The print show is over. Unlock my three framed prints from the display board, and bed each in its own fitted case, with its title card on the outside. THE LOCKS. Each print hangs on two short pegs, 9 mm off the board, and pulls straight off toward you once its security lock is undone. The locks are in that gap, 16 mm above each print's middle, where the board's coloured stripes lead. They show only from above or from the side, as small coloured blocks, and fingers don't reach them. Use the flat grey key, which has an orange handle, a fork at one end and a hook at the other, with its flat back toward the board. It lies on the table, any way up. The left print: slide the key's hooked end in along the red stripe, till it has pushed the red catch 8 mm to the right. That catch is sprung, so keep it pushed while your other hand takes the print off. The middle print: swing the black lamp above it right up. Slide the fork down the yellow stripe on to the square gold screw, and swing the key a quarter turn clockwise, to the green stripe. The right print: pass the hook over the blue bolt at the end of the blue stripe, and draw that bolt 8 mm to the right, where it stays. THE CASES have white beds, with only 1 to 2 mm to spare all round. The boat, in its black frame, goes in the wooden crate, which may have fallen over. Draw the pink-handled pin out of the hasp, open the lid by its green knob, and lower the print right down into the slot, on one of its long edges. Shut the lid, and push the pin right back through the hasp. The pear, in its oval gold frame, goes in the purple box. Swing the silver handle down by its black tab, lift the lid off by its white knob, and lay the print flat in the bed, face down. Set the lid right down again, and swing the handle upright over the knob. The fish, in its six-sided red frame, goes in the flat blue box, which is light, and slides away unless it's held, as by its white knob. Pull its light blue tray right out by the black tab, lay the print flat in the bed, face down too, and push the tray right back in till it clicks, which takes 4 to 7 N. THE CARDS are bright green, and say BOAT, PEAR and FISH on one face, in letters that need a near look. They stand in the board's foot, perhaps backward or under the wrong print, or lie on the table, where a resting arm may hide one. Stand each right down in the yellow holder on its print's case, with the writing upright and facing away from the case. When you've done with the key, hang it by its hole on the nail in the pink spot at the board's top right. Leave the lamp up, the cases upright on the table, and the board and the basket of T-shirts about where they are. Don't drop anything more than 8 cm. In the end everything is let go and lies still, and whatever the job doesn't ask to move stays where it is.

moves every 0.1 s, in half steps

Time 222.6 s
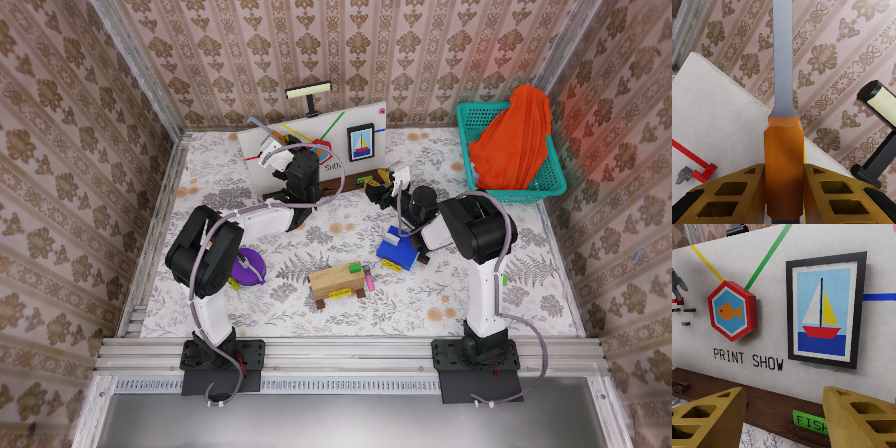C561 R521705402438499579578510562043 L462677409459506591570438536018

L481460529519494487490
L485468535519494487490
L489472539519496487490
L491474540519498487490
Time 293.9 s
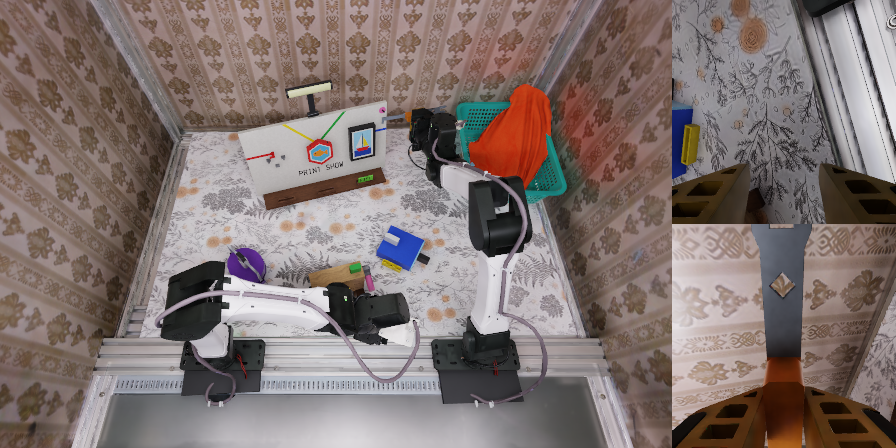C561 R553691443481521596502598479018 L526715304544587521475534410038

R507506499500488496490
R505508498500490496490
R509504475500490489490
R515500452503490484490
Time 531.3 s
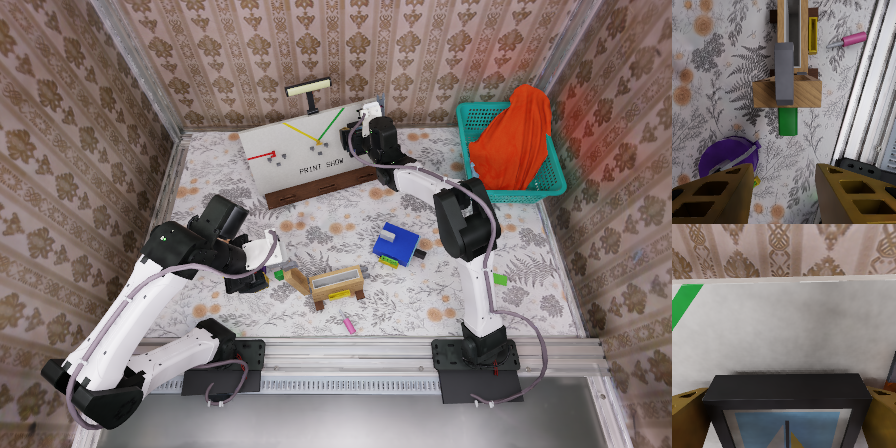C561 R513693436471529591595501530078 L459681321538591517528506404034

R500500500500500500486
R498500499500500500491
R498500499500500500491
R500500500500500500491
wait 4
R502498495
R503498488
R505498485
R507496479
R509496475
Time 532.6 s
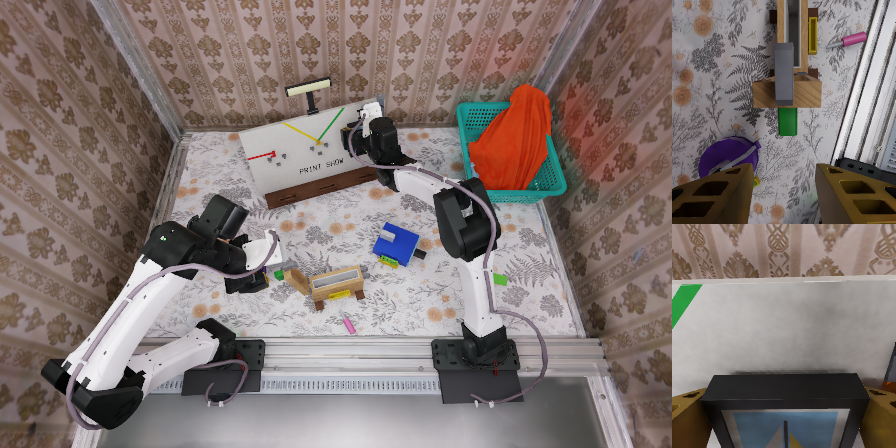C561 R513693436471527592595501530076 L459681321538591517528506404034

R509494471
R508496473
R507496475
R505496478
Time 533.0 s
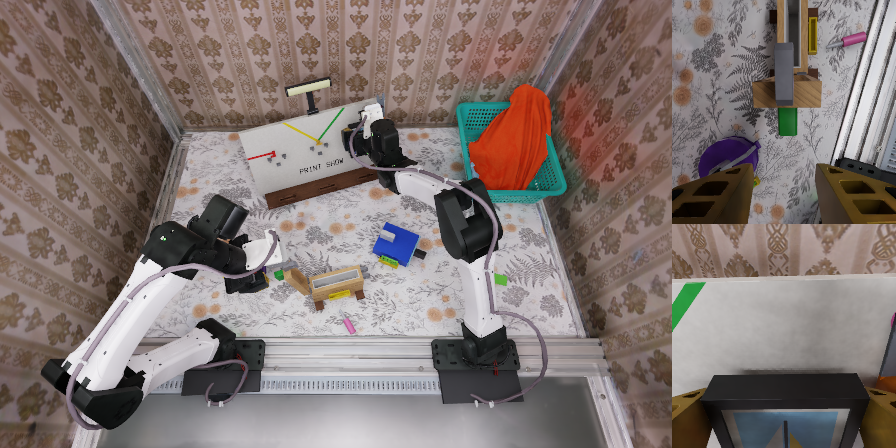C561 R513693435471527592595501530076 L459681321538591517528506404034

R504496480
R504496480
R504496480
R504498482
R500498489
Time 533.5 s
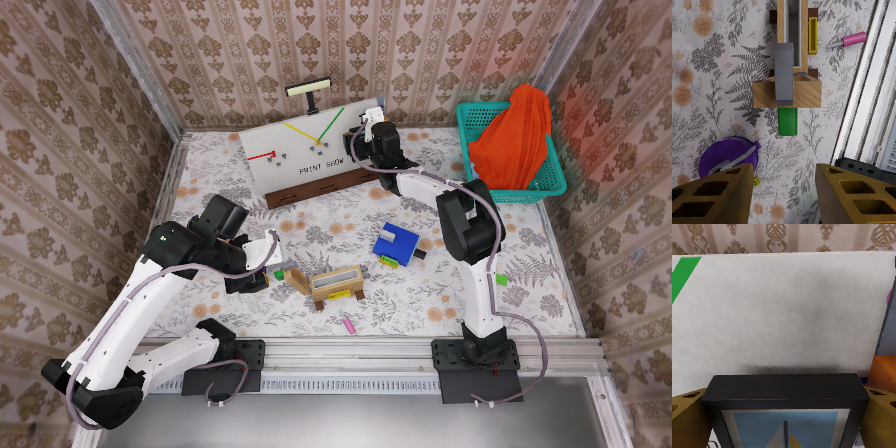C561 R515696432472532590595500530076 L459681321538591517528506404034

R497482497
R494460504511500505490
R495456507513500506490
R495458507513500506490
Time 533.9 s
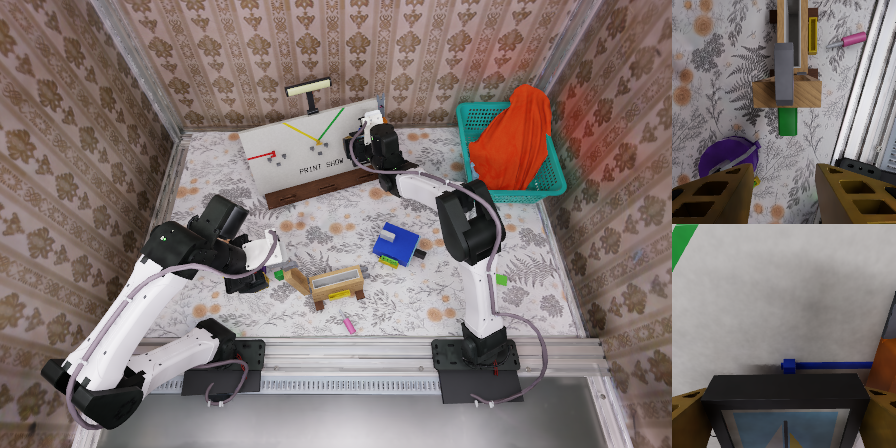C561 R514697431472534590595500530076 L459681321538591517528506404034

R497462507511500505490
R497470507509500504490
R497476507509500504490
R498482505507500503490
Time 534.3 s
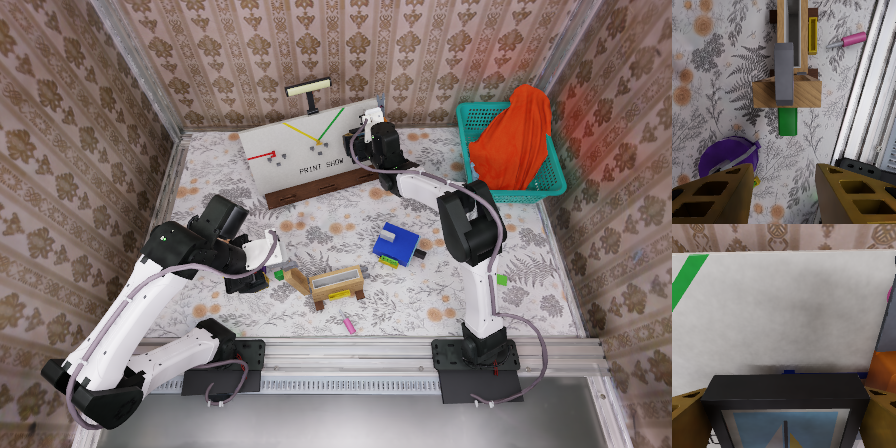C561 R514694432471530591595500530076 L459681321538591517528506404034

R498486505
R498490504
R499496502
hold
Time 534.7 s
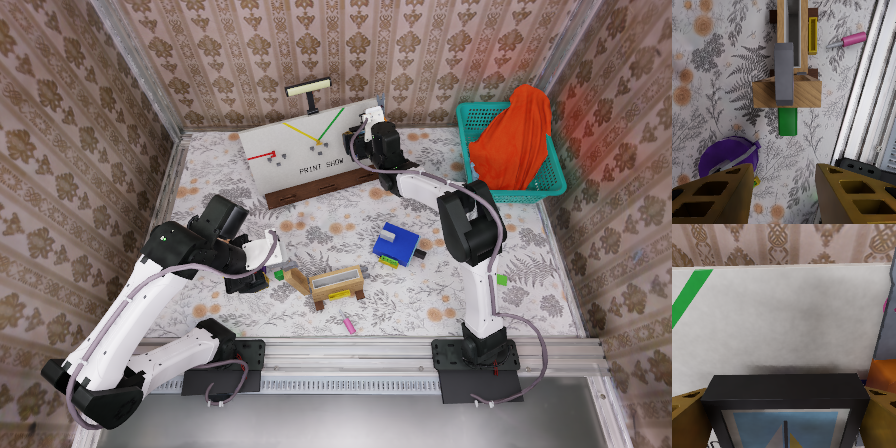C561 R514693432471529591595501530076 L459681321538591517528506404034

hold
hold
hold
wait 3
R504502471498500505490 L486512522500498491500
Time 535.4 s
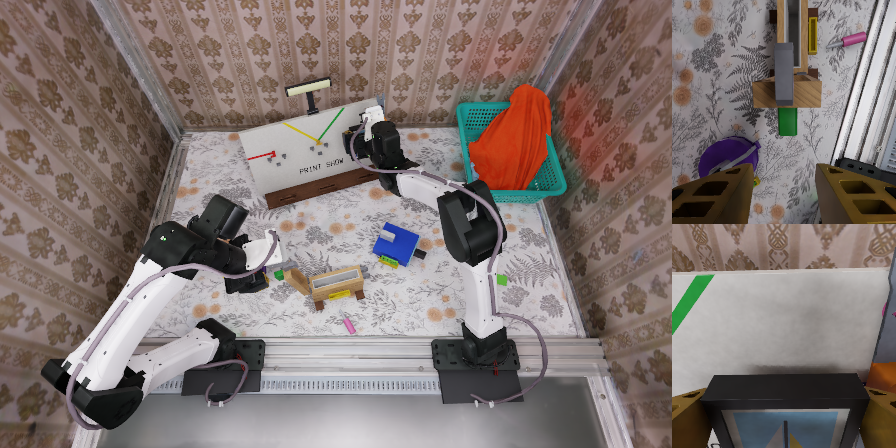C561 R514692432471528592595501530076 L459681321538591516527506404034

R506502442496500509490 L472522544497494481500
R510504413494502513490 L461530564496492474500
R507508429494502513490 L480518546501502478500
R500520432493504521490 L505516544504510476500
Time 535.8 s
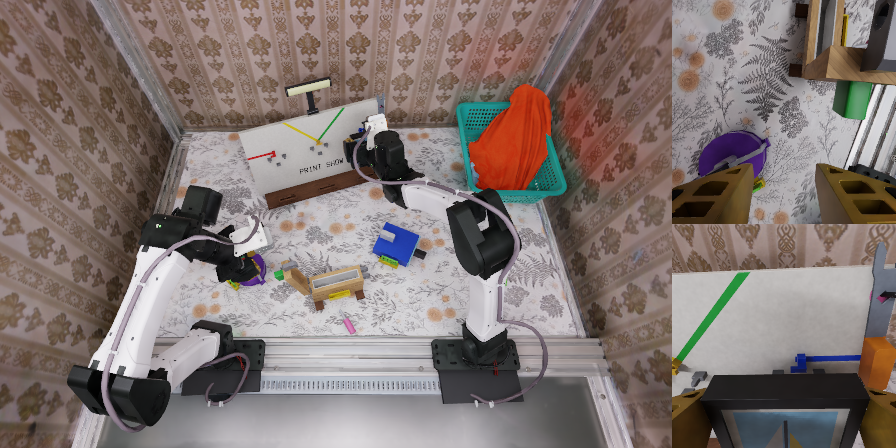C561 R514689422469526591595504531076 L452687330544588516536499407034

R496536430490506528490 L519516546504510471500
R494556414485506533490 L518520558504502467500
R495548432485506528490 L513514550503500473500
R494536434488506532490 L526514549506500472500
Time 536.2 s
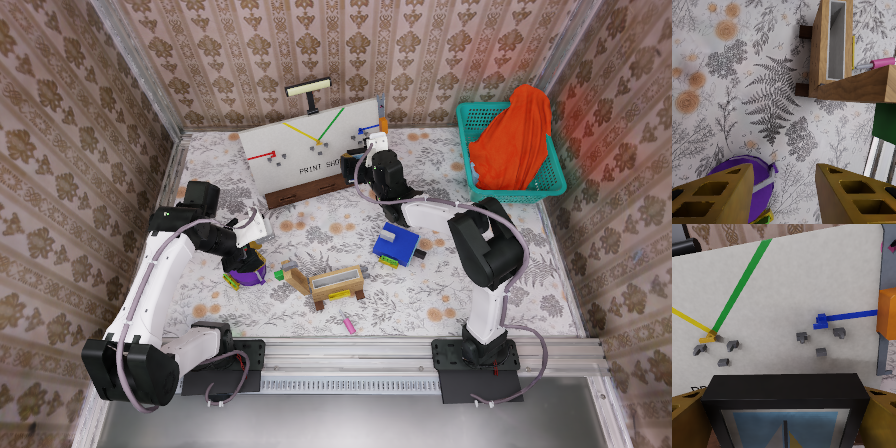C561 R512693410467527590594516530076 L454691337555582515535494406034

R498530431489510535490 L536512551507500470500
R499536414487510538490 L544522559505498465500
R497534433489508530490 L535514549501496472500
R499534434488508532490 L545510546502494470500
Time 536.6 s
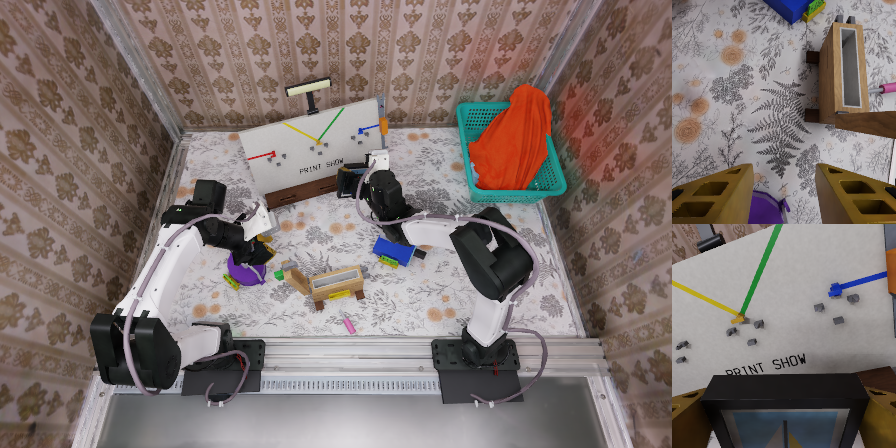C561 R509695399465524590591530528076 L459696344564575516533491406034

R502536431487510534490 L558506547505494469500
R501544413486510536490 L570514549501494468500
R500538432487508529490 L556510540501494474500
R501536433489508530490 L560502542502492475500
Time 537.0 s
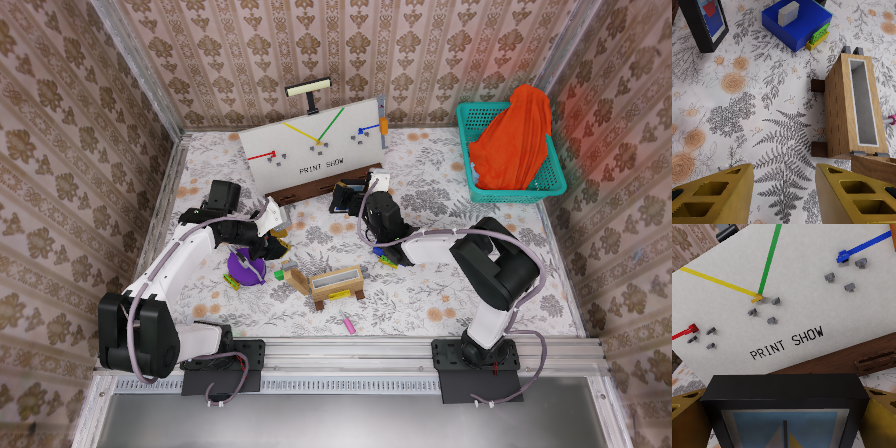C561 R507697388463522590586544525076 L467700349572567517533488406034

R507536431488510532490 L567498541505492474500
R505544415486510536490 L582502541503494473500
R504538432487508529490 L563498535501494478500
R507536440488510527490 L545496533503492484500
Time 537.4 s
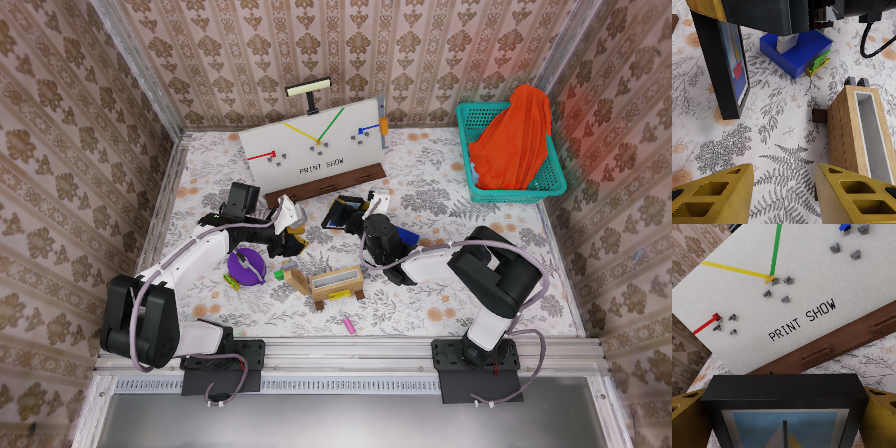C561 R504700376461520590579556523076 L478702353578560518532486406034

R514532445488512527490 L530492526503492488500
R513536440489510526490 L524500519501494492500
R512538444488508523490 L520506515500496496500
R515536456487510518490 L514508513499494497500
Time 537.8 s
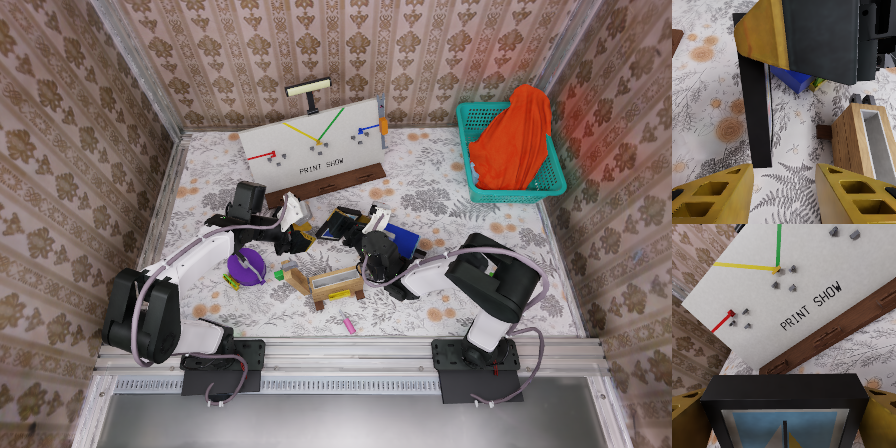C561 R502701368460517590572566520076 L482702355580557519532486406034

R519534467489510515490 L510506511
R520534478490508509490 L512508512
R523534488490506502490 L511512514500494500500
R523536493492506499490 L513514515499494502500
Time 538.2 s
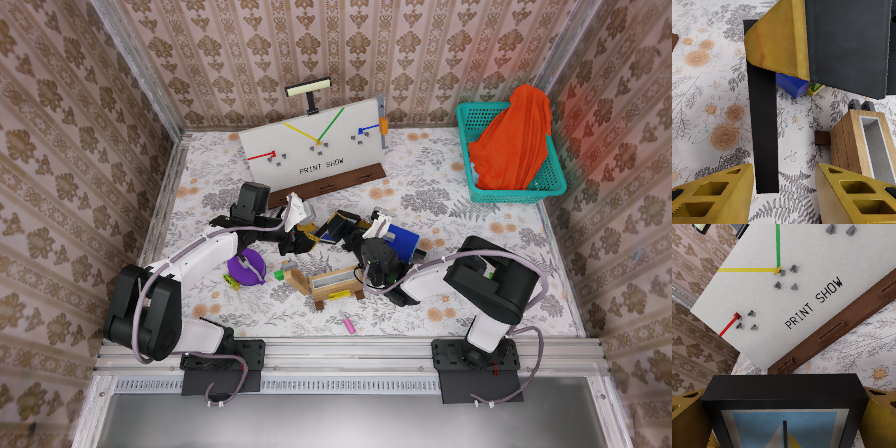C561 R502701366461515591568571518076 L484703354581556518531486406034

R521538492491504496490 L511516516499492502500
R519538491491504496490 L512514518499492502500
R519540491492502494490 L509514519501492503500
R517536492492502494490 L505512518501492503500
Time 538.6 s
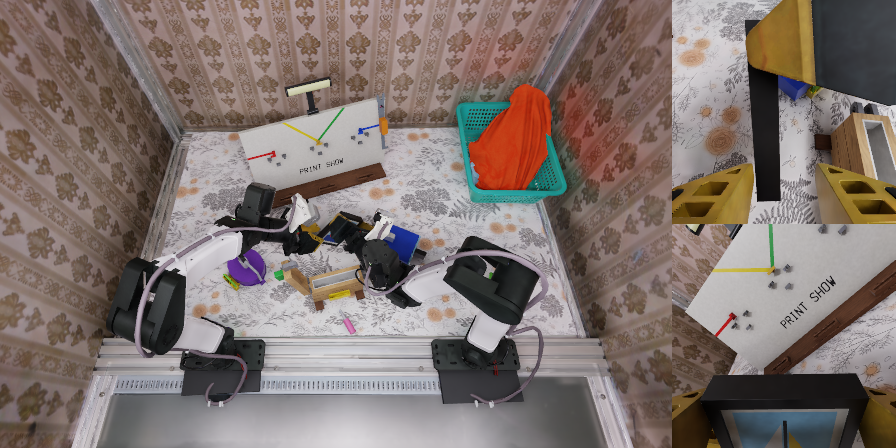C561 R504703365462516591569571516076 L486705355581556517531485406034

R509526495495502496490 L502508516501492503500
R504516500 L498504514501492503500
R503512499 L497506512499492502500
R501512498 L497506512499492502500
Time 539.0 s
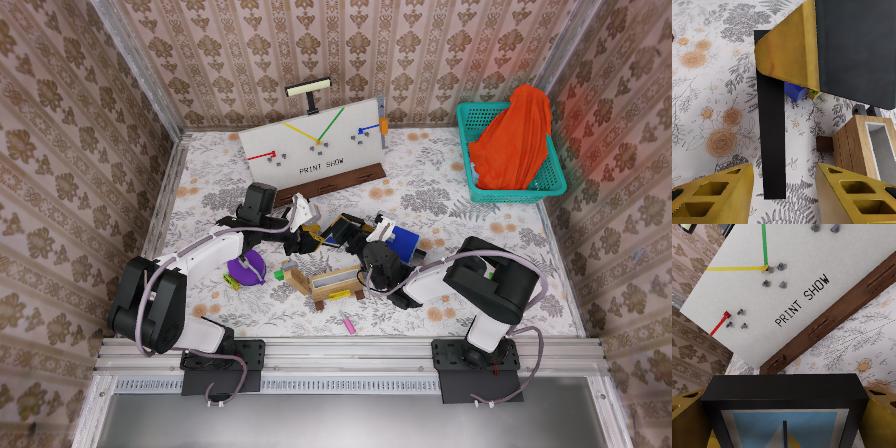C561 R505704365463517591569571514076 L486705355581556518531485406034

R500512500 L497506512499492502500
R498510499 L498506510499494502500
R498508499 L497504507
L498502504
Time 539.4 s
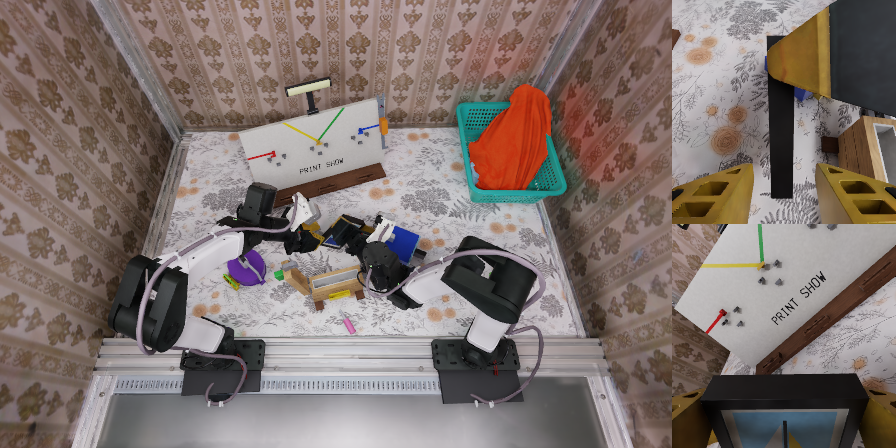C561 R505705365463518591570570514076 L486705357580556520534485407034

hold
hold
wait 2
L510506502
L517510505502502501500
